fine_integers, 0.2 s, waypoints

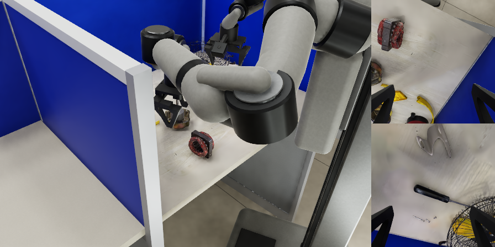R 307 -171 172, 0 0 -100, 100 4 0, 89. L 308 194 213, 0 0 -100, -4 100 0, 89. Camera 0 807 715, 33 -71 -62, -91 -42 0
30664,-17060,17158,-21807,-22598,-5,8883,30795,19445,21279,638,-31365,-68,8926

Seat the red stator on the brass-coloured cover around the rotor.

30490,-16922,17059,-21807,-22598,-5,8883,30720,18722,19999,495,-31487,1,8909
